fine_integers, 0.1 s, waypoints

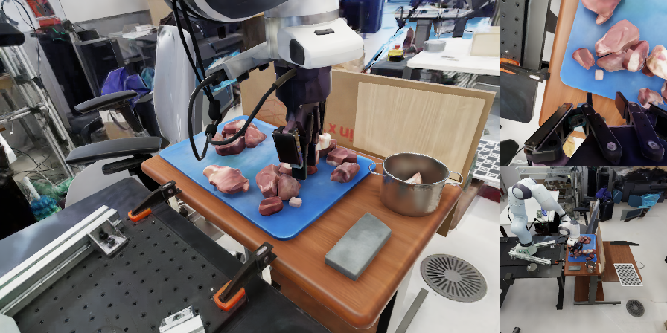R 477 -94 98, 0 0 -100, 95 32 0, 39. Camera 169 -349 358, 52 66 -54, 73 -67 -11
47691,-9379,9780,-18270,-25500,-20,3870

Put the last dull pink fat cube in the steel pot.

47263,-7985,5782,-18116,-25632,56,2573
